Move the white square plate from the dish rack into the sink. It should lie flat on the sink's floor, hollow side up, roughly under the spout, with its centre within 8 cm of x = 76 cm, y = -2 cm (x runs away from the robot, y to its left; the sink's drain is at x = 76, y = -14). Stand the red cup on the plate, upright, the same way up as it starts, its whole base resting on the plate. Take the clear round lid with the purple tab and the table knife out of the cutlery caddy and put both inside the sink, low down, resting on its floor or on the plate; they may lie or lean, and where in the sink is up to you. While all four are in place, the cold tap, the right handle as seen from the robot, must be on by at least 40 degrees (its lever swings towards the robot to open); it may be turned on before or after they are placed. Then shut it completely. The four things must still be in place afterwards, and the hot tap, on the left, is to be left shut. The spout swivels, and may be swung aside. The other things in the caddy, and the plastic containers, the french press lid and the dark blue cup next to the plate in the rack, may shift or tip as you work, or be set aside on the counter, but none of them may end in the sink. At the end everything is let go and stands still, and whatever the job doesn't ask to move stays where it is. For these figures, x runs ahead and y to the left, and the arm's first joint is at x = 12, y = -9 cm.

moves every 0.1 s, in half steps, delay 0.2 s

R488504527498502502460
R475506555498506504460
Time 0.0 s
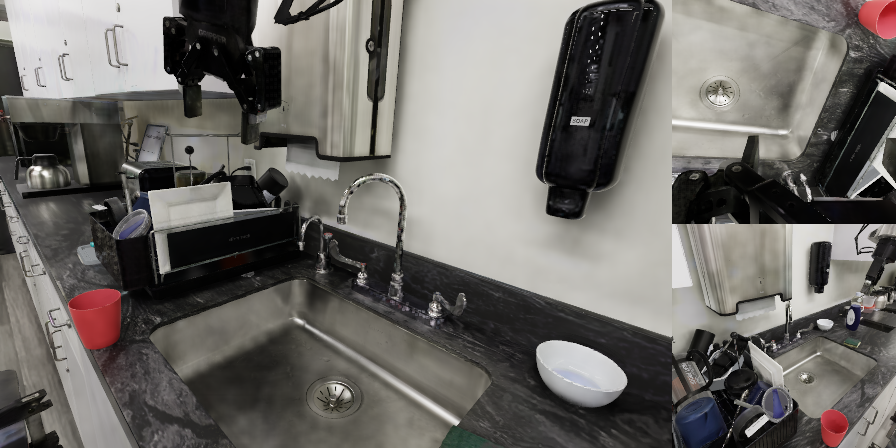C516 R464507359487594532415473545088e372434274

R477506555498506504460
R472506570498508504460
R471508578498510506466
R467508586498512506476
R464508594498512508486
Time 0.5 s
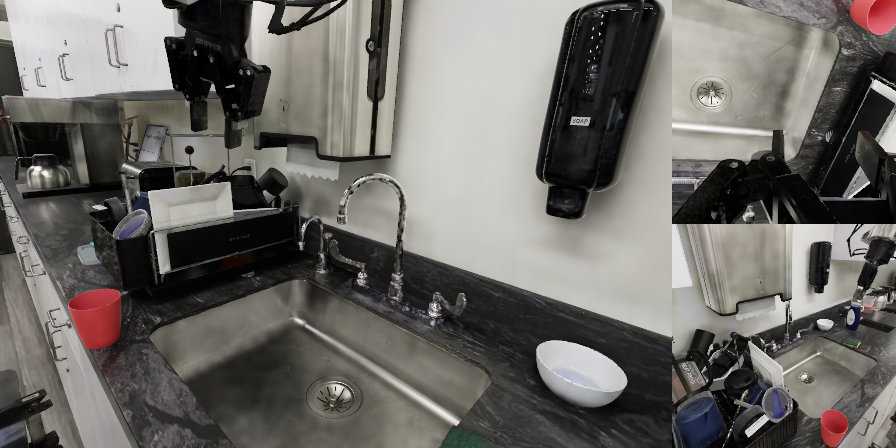C516 R459508368485594530416472547047e373434276

R464508596498512508500
R466506596498512508500
R468506596496512508500
R468506596496514506500
R468506596496514506500
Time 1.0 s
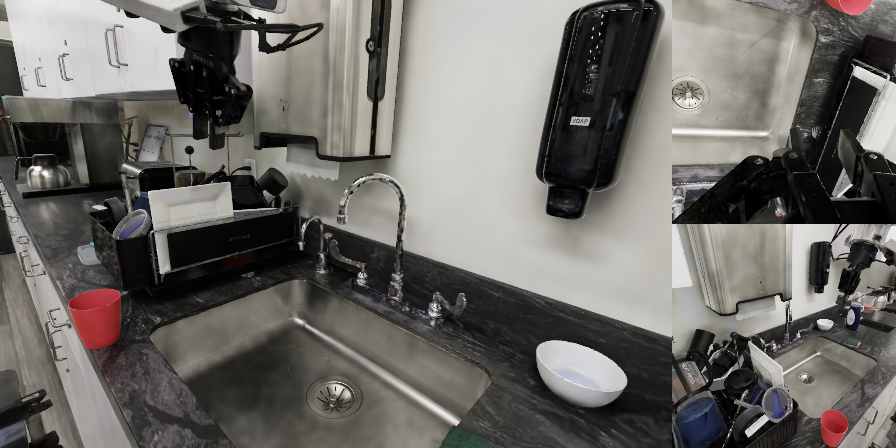C516 R451510384483594529420470552032e376432282

R466508598498514508500
R466508598498512508500
R468508596498512508500
R466510598496512508500
R466512598496514508500
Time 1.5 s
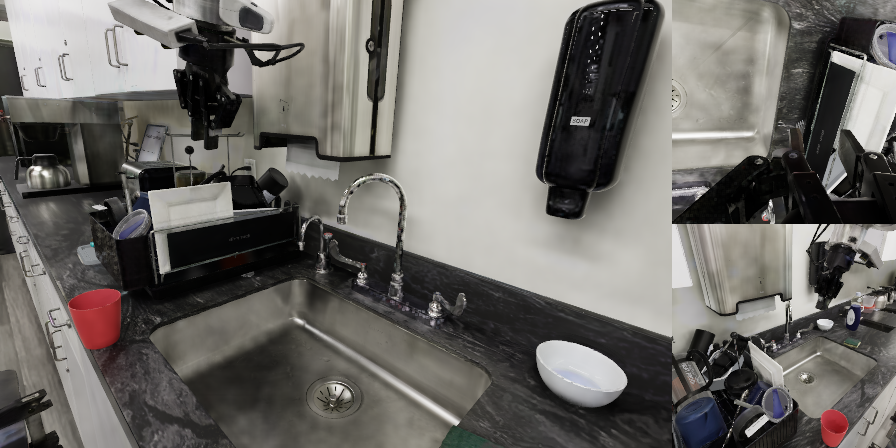C516 R444512400481594527424468557032e380431290

R464514598496514508500
R464520598496512508500
R462524596496512508500
R462528594496512508500
R460536590496512508500
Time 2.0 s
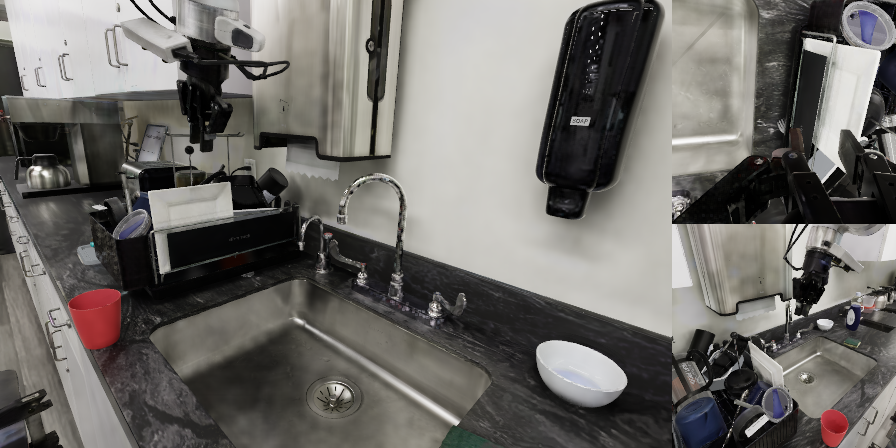C516 R436515416479594525429467562032e384431301

R461540588498512508500
R463542580498512506500
R472532560498510506500
R477530549500508504500
R479528541500506504500
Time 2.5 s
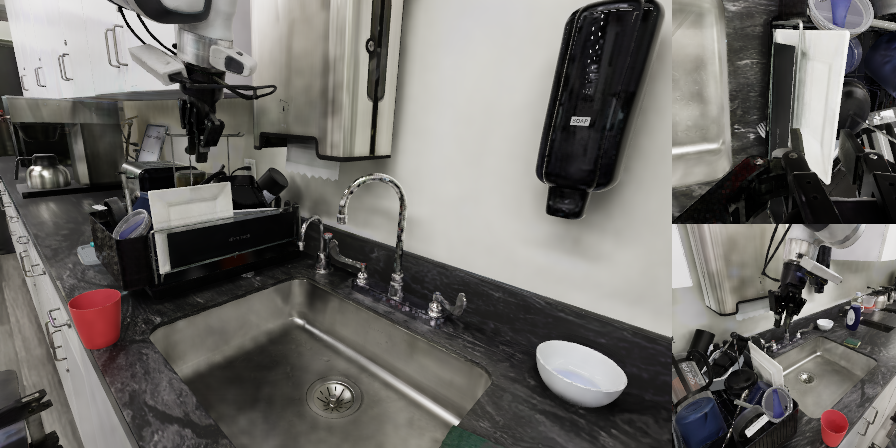C516 R429522430477594524433467566032e388432310

R480528535
R480526531
R482522527
R487518523
R487514521
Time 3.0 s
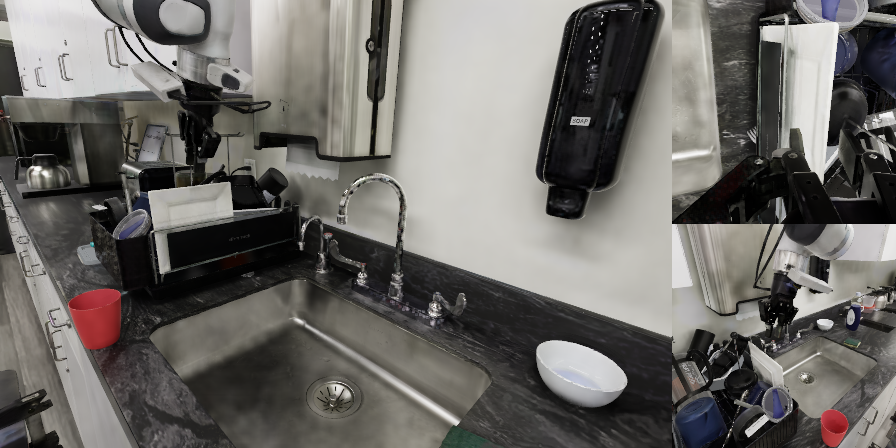C516 R426527435477594523433467567032e389434315

R487514521
R487514521
R487514521
R489510517
R491506513
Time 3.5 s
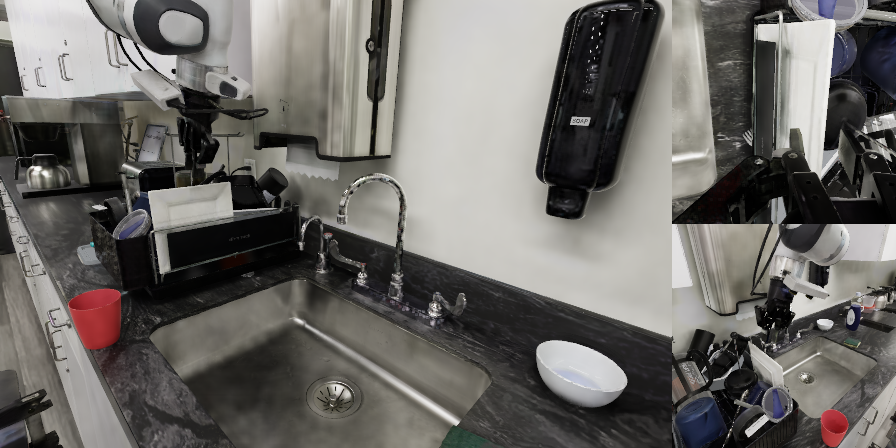C516 R424530437477594523433467567032e390434317

R493502512
R495500510
R495500510
R495500510
R495500510
R496500506
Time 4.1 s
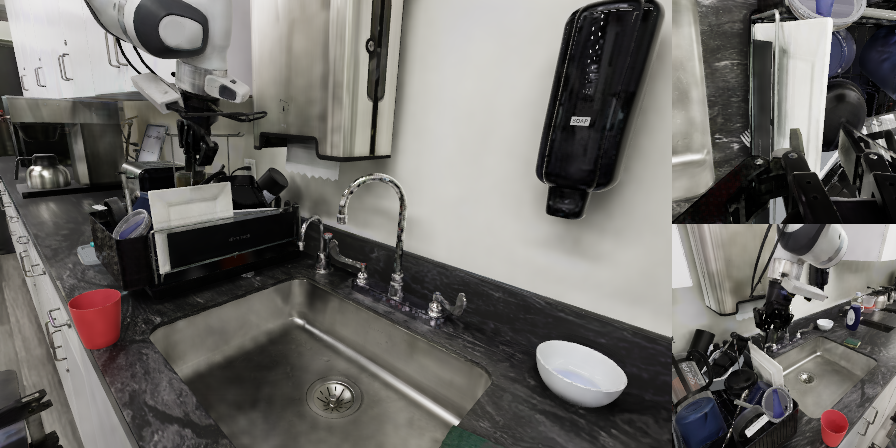C516 R423531438477594524434467567032e390434318

R498500504
hold
hold
hold
R494526508
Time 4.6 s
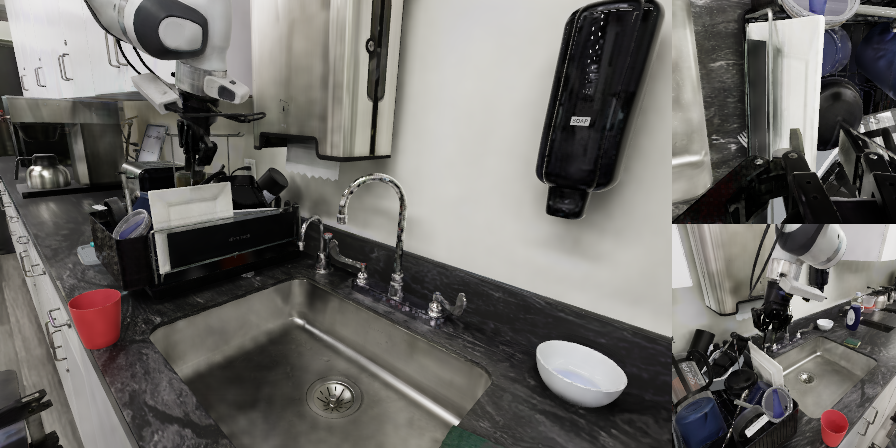C516 R423531438476594524435466568032e390435319

R485552517
R481566521
R481570519
R485556509
R490540503
R494522498
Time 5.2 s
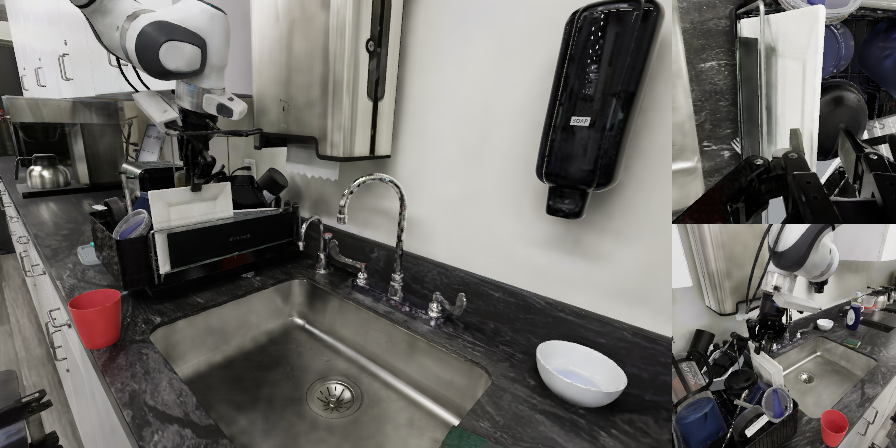C516 R420541443476594524435466568032e392436323

R496512494
R496506492502498498468
R497504490502498500468
R497504490502496500471
R497504488502496500481
